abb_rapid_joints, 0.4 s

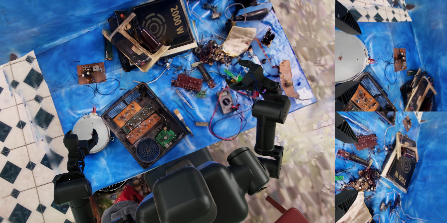R joints 17 -16 -44 -132 11 53 75, 358 -445 205, 75 30 -59, 37 -93 -1, 94. L joints 3 39 10 -137 34 77 -11, 453 279 177, 67 -26 -70, -43 -90 -7, 94. Camera 245 -57 1401, 7 -4 -100, -49 -87 0
T_ROB_R: MoveAbsJ [17.2,-15.5,-43.7,-132.3,11.5,52.6,75.0], vmax, fine, tool0;
T_ROB_R: g_MoveTo 94.4;
T_ROB_L: MoveAbsJ [3.4,38.6,10.2,-136.8,34.4,77.1,-10.7], vmax, fine, tool0;
T_ROB_L: g_MoveTo 94.4;

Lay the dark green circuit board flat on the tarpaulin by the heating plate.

T_ROB_L: MoveAbsJ [-4.0,42.9,-0.5,-137.3,34.6,83.3,-11.0], vmax, fine, tool0;
T_ROB_L: g_MoveTo 85.8;
